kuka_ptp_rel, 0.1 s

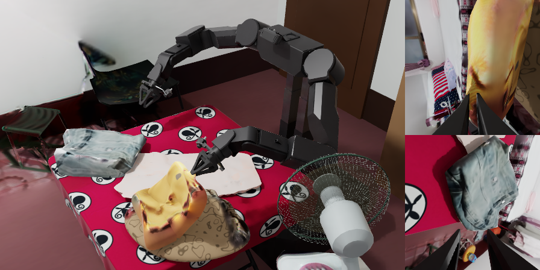R joints -28 68 34 -99 17 41 6, 465 -392 168, 71 20 -68, 64 20 74, 34. L joints 46 -37 -39 95 -16 -41 -42, 596 218 243, 90 -6 -44, -44 4 -90, 9. Camera 1260 1243 1230, -46 -68 -56, -83 56 0

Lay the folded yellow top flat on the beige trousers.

R: GRIP(35.3)
L: PTP_REL {A1 -1.56, A2 -0.96, A3 0.17, A4 1.45, A5 0.87, A6 -0.04, A7 -0.94}
L: GRIP(0.0)
